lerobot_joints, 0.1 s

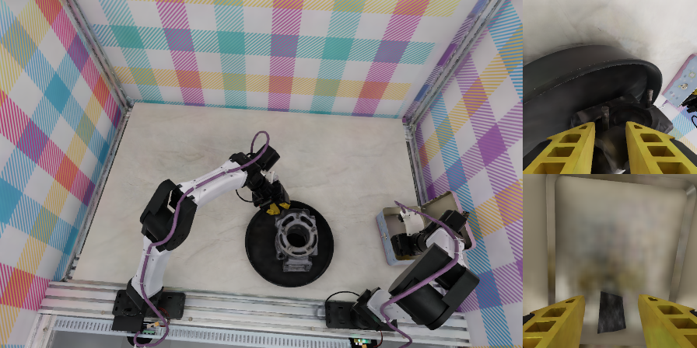R joints -43 86 42 -34 -13 -54, 221 -460 28, 29 2 -96, 22 -97 4, 44. L joints -40 122 95 -48 36 -57, 292 -66 86, -23 -58 -78, 27 -81 53, 25. Camera -90 -10 1000, 48 1 -88, 5 -100 1
{"right_j1.pos": -42.8, "right_j2.pos": 85.7, "right_j3.pos": 41.8, "right_j4.pos": -34.5, "right_j5.pos": -13.2, "right_j6.pos": -54.2, "right_grip.pos": 47, "left_j1.pos": -39.8, "left_j2.pos": 122.2, "left_j3.pos": 95.4, "left_j4.pos": -47.7, "left_j5.pos": 36.4, "left_j6.pos": -57.1, "left_grip.pos": 27}

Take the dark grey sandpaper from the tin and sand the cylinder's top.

{"right_j1.pos": -42.1, "right_j2.pos": 87.9, "right_j3.pos": 41.8, "right_j4.pos": -33.9, "right_j5.pos": -11.4, "right_j6.pos": -54.0, "right_grip.pos": 48, "left_j1.pos": -40.3, "left_j2.pos": 124.8, "left_j3.pos": 95.7, "left_j4.pos": -46.8, "left_j5.pos": 36.2, "left_j6.pos": -57.7, "left_grip.pos": 26}
